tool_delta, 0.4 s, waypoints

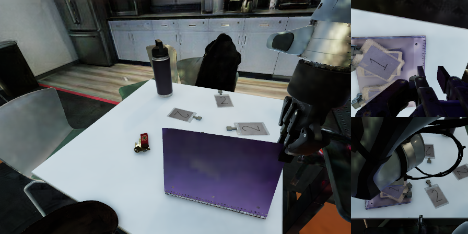R 189 265 217, -10 99 -7, -29 -10 -95, 23. Camera 467, -5 61 79, 100 7 0

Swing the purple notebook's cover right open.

R504529499509495499495
